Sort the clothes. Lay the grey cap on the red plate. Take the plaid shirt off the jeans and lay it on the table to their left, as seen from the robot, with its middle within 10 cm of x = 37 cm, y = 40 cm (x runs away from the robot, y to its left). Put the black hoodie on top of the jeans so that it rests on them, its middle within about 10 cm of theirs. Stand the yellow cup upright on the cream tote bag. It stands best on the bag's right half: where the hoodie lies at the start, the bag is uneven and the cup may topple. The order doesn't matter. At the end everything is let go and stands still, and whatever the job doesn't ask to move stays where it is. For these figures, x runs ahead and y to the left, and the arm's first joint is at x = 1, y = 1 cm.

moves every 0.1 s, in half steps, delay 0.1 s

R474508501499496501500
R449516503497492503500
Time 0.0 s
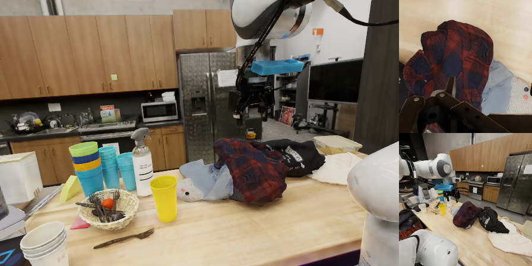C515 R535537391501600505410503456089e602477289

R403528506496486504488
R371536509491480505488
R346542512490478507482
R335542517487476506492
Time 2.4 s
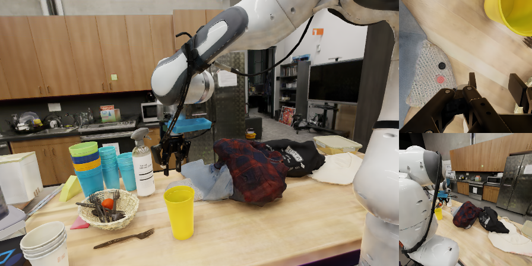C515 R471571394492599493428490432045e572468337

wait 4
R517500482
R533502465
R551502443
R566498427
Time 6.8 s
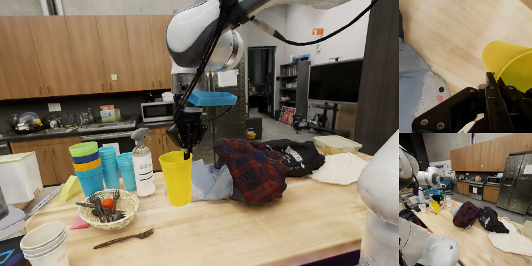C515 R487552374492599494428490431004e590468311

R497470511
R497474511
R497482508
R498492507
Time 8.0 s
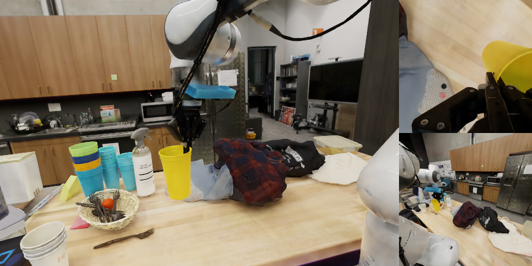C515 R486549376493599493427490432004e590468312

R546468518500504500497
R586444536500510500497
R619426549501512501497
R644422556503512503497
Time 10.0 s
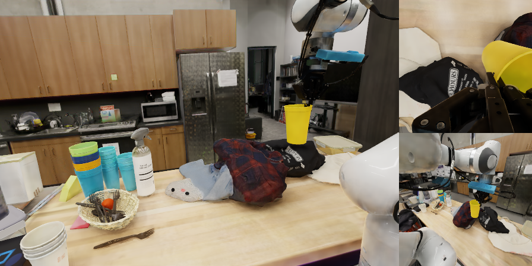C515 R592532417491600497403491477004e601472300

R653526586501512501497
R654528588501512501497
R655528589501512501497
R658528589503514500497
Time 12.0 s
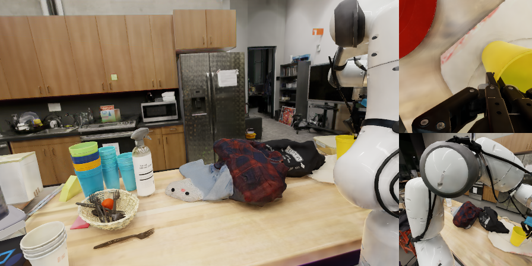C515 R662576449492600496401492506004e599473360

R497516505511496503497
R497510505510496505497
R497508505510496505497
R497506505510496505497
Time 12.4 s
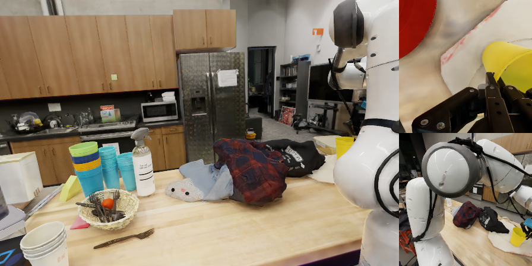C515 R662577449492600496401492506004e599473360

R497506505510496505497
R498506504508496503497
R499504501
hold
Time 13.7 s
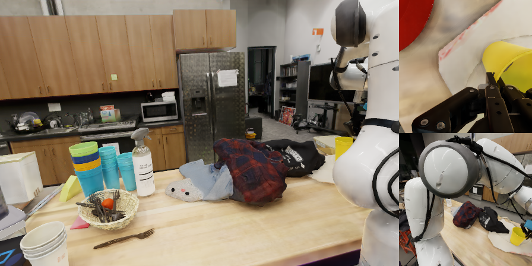C515 R662578450490599501401490504004e600473359

R499500499497502500537
R499500499497502500534
R501498499499502499524
R503496500499502499514
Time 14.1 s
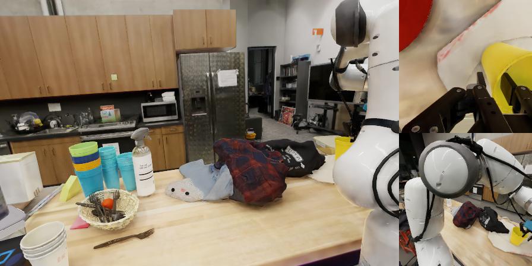C515 R662579450490599501401490504031e599473359

R503496500
R503496500
R503496500
R503496500
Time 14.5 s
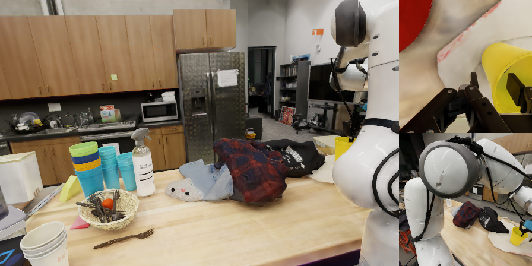C515 R662579450490599501401490504041e599473359

R503496500
R503496500
R501496501
hold
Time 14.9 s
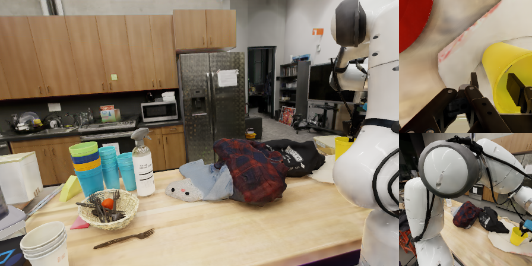C515 R662578450490600500401490505041e599473359

hold
hold
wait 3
R504472499
R507444499
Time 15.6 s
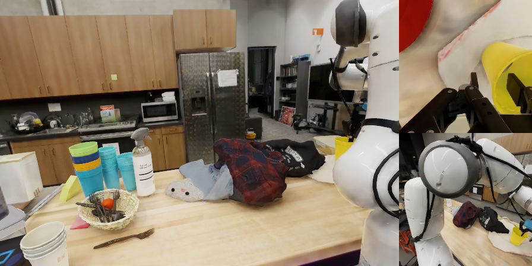C515 R662578450490600500401490504041e599472359

R508416500
R507400499
R490380495
R474368489
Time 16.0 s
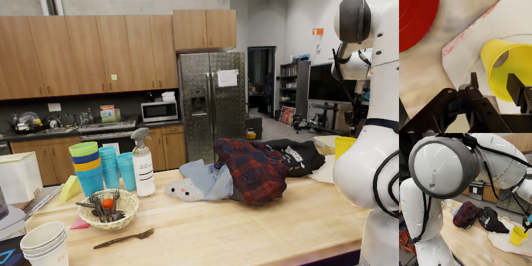C515 R663566449490600499401490505041e600471355

R425392476504492496504
R380422465506484492500
R341458455508478490508
R317484444509474492500
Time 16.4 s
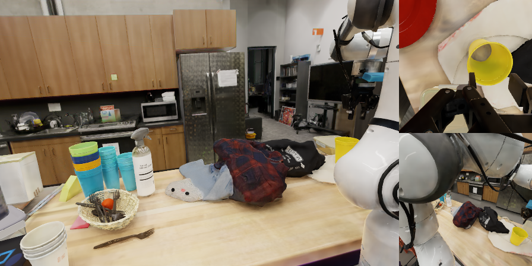C515 R654549447494600499400494501046e599468344

R312496435510472491507
R315500435515472489500
R318502435516474488508
R321502435516474488505
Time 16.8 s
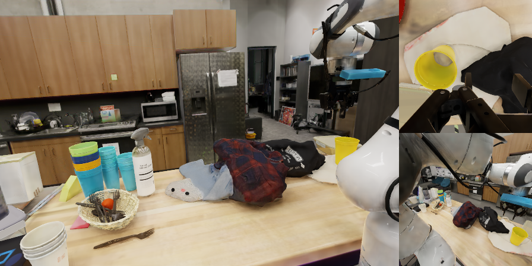C515 R627546439500600500401500487054e598467324

R323502438516472488508
R326502441516472488500
R327504443515472487508
R329506447515472487500
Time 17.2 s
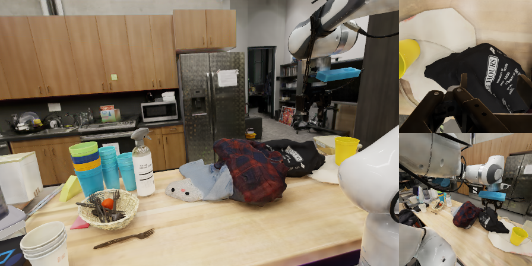C515 R600544430506600504404507474063e598469308

R330508451514472485508
R331510456512472486500
R329512460512474486500
R328516464511474488500
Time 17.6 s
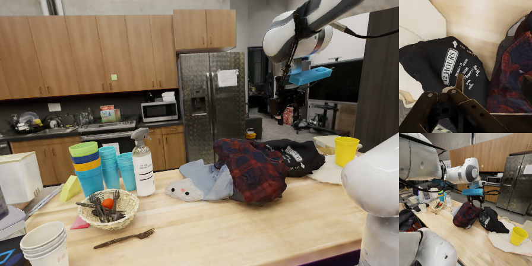C515 R574543422513599510409516461072e598472300

R325518467510474491500
R322522469509474492500
R317526476506474492504
R314528482503474492505
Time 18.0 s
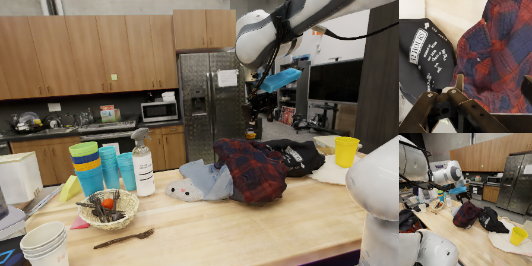C515 R546544414520596520418527450072e597471301

R308528487500474492506
R304528491500474492500
R302534495502472490500
R302540498502472487500
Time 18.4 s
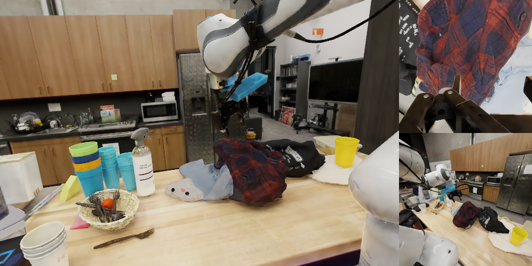C515 R519546410522594526427534441077e590469310

R306558502502472487500
R309576505501474489500
R318600513498480491500
R325620518495484494500
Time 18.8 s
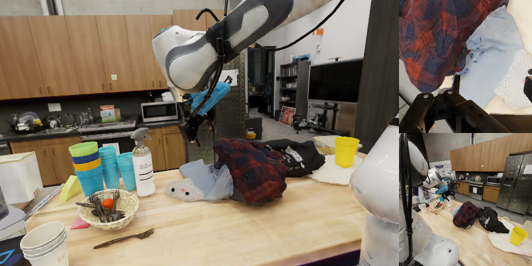C515 R497551409526591533437542435077e580467323

R339638521492488497500
R350650525492488500500
R373638520492490500500
R393620516492492500500
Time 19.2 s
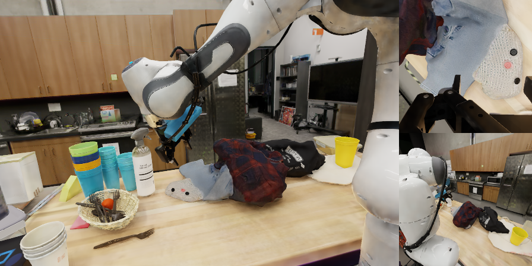C515 R476571412528589536444545431077e565472345

R423580507491494502500
R448546501493496504500
R466520498494498503500
R476510494
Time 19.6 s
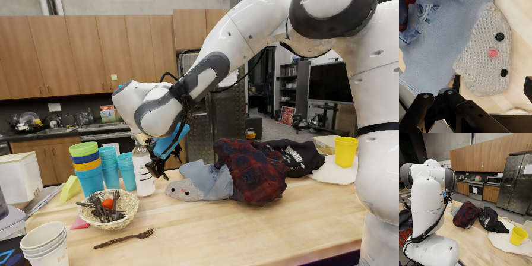C515 R469579414527590535445544430077e558477355

R482508492
R486512491
R489514491
R495512494
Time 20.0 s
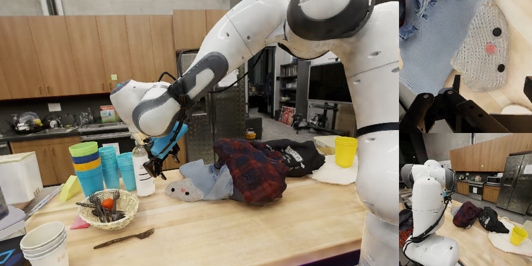C515 R467580413526590534445543429077e557478356

R497506497
hold
hold
hold
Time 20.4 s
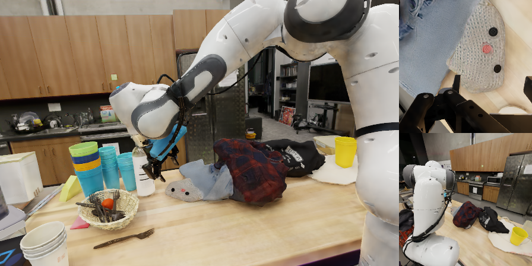C515 R466581413526590534445543428077e556479356

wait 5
R512520505500496500500
R521542511500494500500
R531566520500492500500
R535582530500488503500
R531580529500488503500
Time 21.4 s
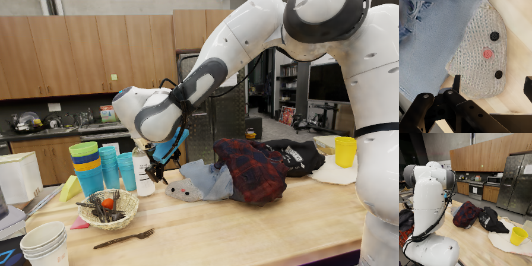C515 R469585414527590533446543428077e556479357

R526570525501488504500
R516556518503492503500
R512546513503492503500
R507542510503494503500
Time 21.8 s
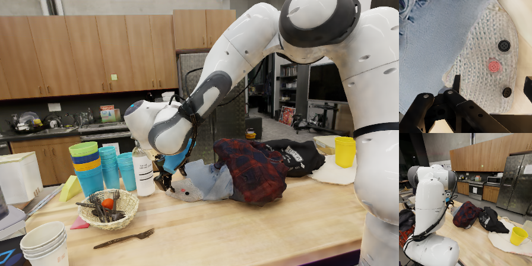C515 R473595417526590534449543426077e556480360

R505542512501496504500
R504542510
R504544510503500506500
R501534507503500506460
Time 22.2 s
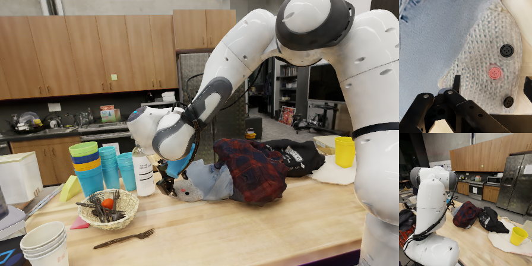C515 R474599418526590534450543425077e556481361

R500526506504500504460
R498516504504500504460
R498512504504500504460
R497510503504500507460
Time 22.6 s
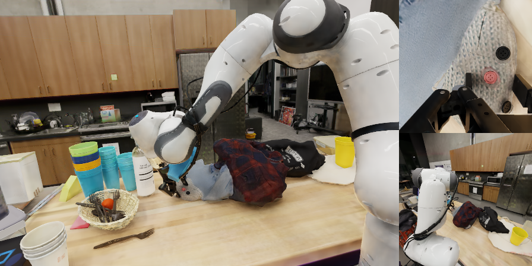C515 R474602418526590533450543425048e555482363

R497510503505500506460
R500508503504500504468
R501506501501500501478
R503504500501500501481
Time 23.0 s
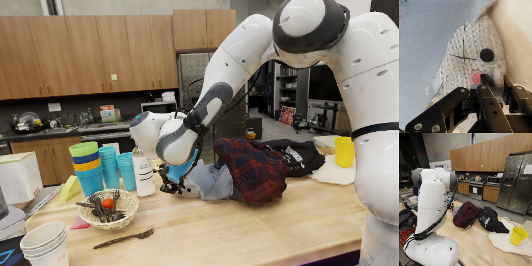C515 R474603419525590535449543425020e555482363

R503504500499500501481
R503504500499500501482
R503504500
R503504500
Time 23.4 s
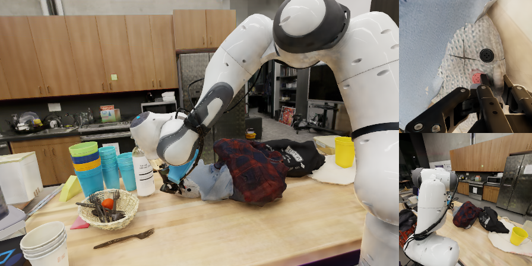C515 R474603419524590535449543426020e555482363

R503504500
R503504500
R497480494
R493454490
R491428484
R488404478
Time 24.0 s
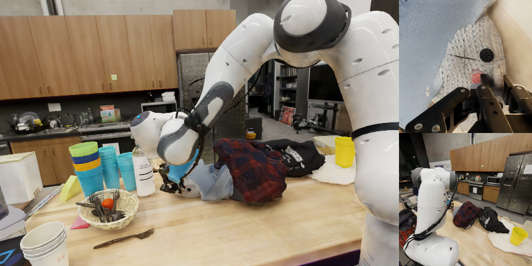C515 R473601419523591535448542426020e556481361

R495372470
R503350462497498494490
R509354462497496494490
R512364462497496494490
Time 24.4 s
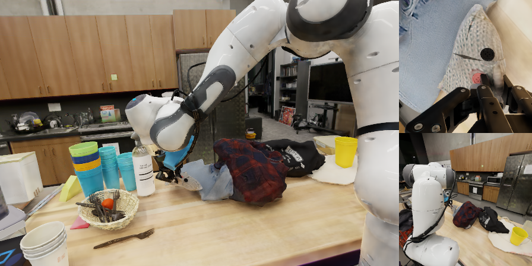C515 R472587416522591536447542426020e559477355

R513406470496498493490
R513444478496498493490
R509472484493498493490
R506486486492498494490
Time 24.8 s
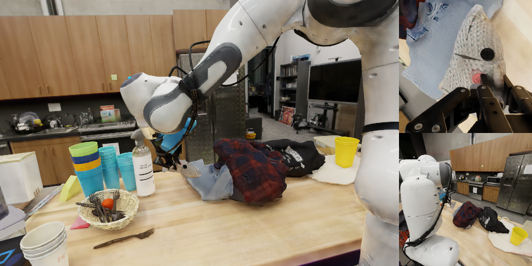C515 R472575414522590538447544427020e563473348

R506486486492498494490
R506486486492498494490
R502484490496498496490
R497484494
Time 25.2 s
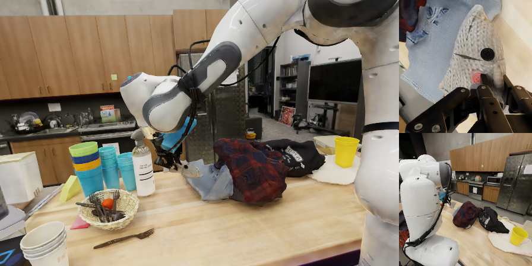C515 R473575412524590536449543426020e563473348

R497488497
R500494500
hold
hold
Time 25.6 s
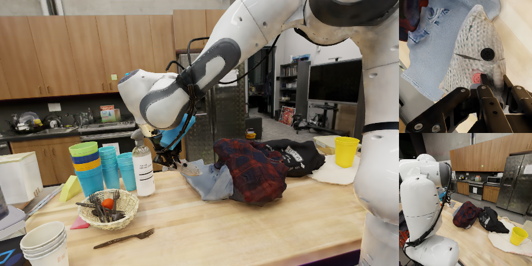C515 R473573412524590535449543425019e563473348

hold
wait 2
R522480494500502500490
R543458488500506500490
R579424480500508500490
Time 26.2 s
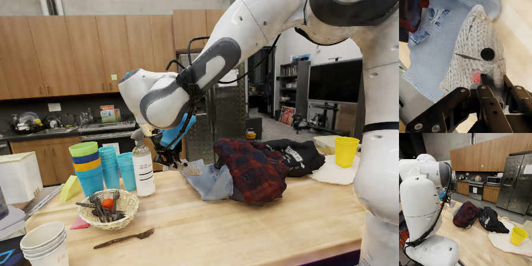C515 R474572412524591535448542425019e564472347

R608396473503512500490
R633384469504512499490
R652382468506514500490
R667398474506512500490
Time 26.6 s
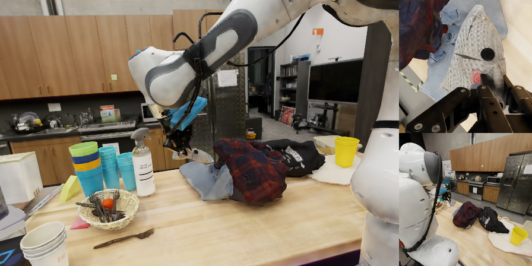C515 R486558409527591531444541428019e573468334

R677412481506512500490
R686434489504516502490
R689450494504520502490
R691468500503522503490
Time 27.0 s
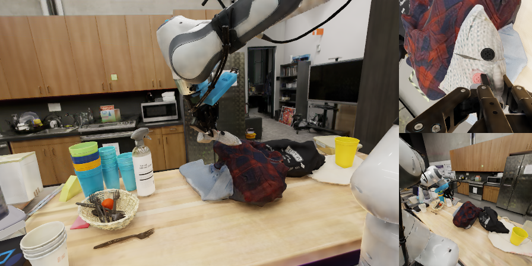C515 R511544406530591530439542433019e586467314

R690482504503522503490
R688494509503520503490
R686502510503518503490
R685504511503516503490
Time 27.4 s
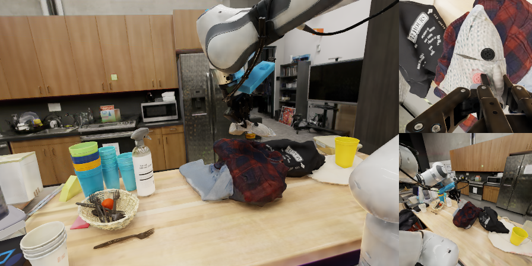C515 R538540407533591526432542440019e595471300

R686504516504516502490
R687502517506516500490
R686502518507516499490
R683504518507516499490
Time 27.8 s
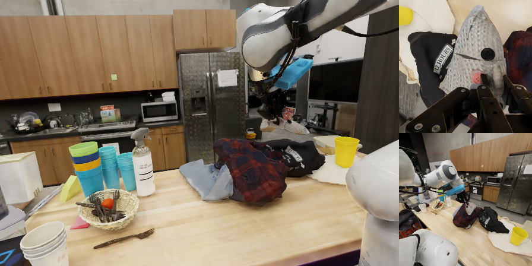C515 R566540409535591522426541447019e601477289

R680506521506516500490
R679512522506516500490
R677516524506516500490
R676522525504516499490
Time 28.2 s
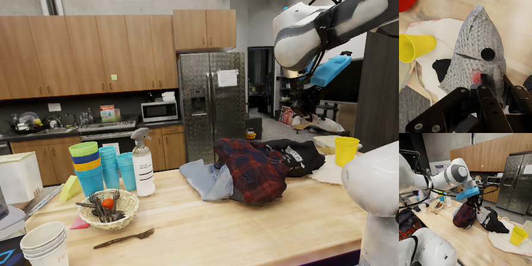C515 R594540411537591518420541456019e601481283

R676524525506516497490
R674530526506516497490
R674534526504516499490
R674542526503516497490
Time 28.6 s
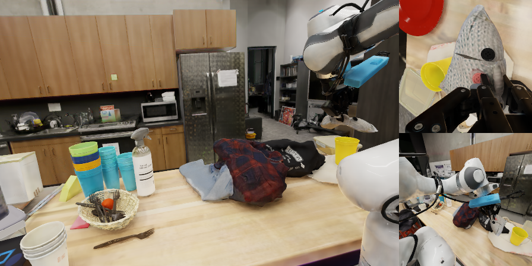C515 R624542412539591516416542466019e599481282

R676548528500518497490
R677552529500518497490
R678552531500518497490
R681554531499518496490
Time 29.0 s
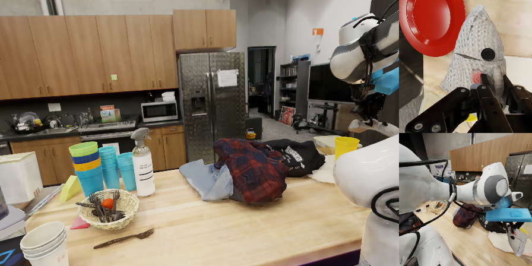C515 R646548412539591513413541474019e597478287

R684558531499520496490
R685562530497520494490
R687566528496520493490
R686568527496520493490
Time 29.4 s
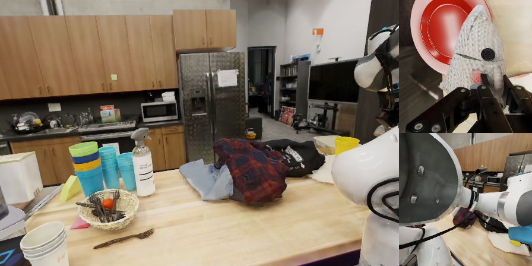C515 R671556413539592510410540484019e599472300

R684566525495520491490
R657558525496518493490
R633548528495514494490
R589530530496508493490
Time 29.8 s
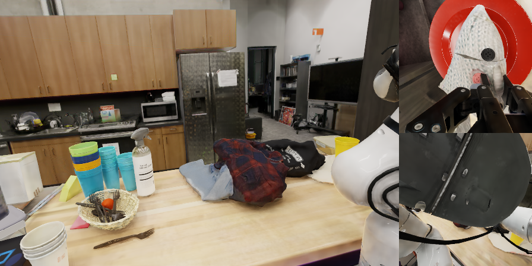C515 R694565413540592505409540494019e602468318

R555516528496502493490
R531508526497500494490
R517504522
R516502518
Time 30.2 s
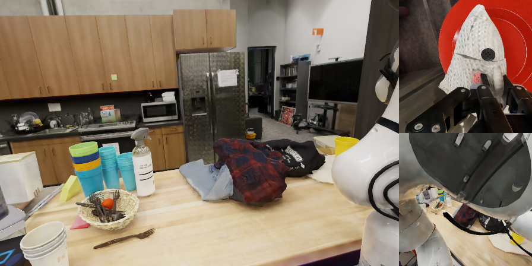C515 R701568414541591501409541495019e603467329

R513502515
R511502512
R507502510
R504502507
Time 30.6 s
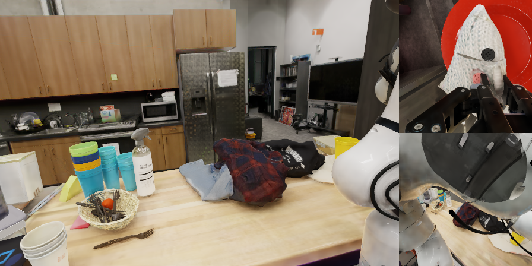C515 R703568416542591502409542495019e603467331

hold
hold
hold
hold
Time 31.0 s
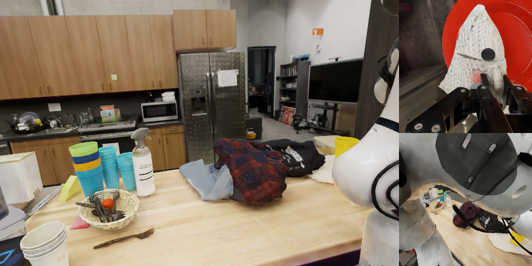C515 R703568417542591502410542495019e603467333

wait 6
R500528497
R503554495
R506592492
R509620489
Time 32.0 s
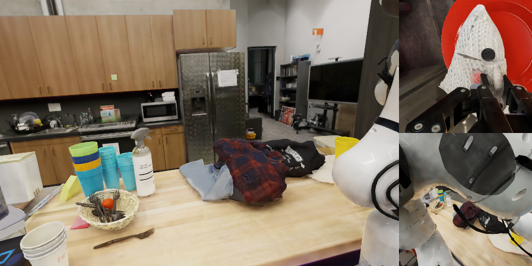C515 R704571417542591503409542495019e604468335

R509620489
R510610491
R510592491
R510578491
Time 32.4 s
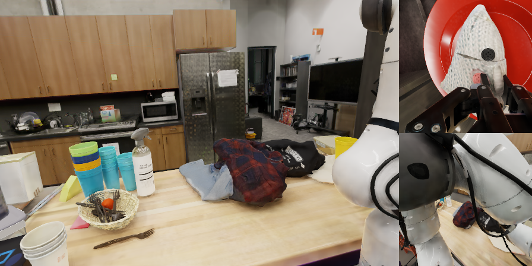C515 R704587416542591503409542495019e604469346

R507570493
R503568495
R500552494499500499532
R499536496500500500532
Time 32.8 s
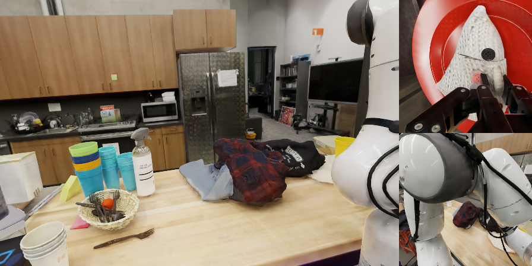C515 R706596415543590502410543495019e605472356

R496524496500500500531
R495516497501500501521
R495514497500500503511
R493512495
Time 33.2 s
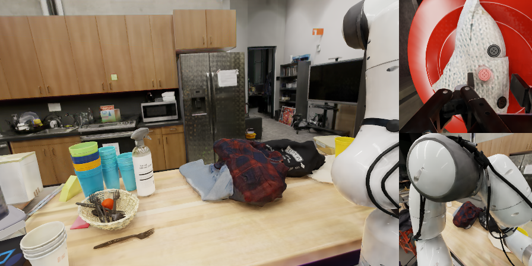C515 R706598416543590503410543495050e605473358

R493512495
R496508496
R496504498
hold
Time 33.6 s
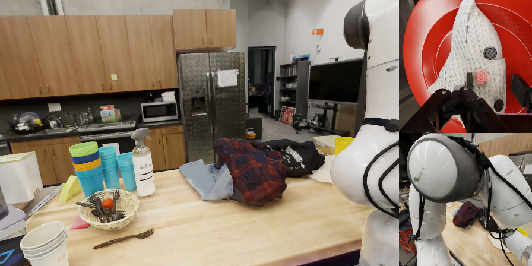C515 R705599415542591502410542495051e605473359

hold
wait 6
R497470500500500500505
R492440500500500500505
R477390499500500500511
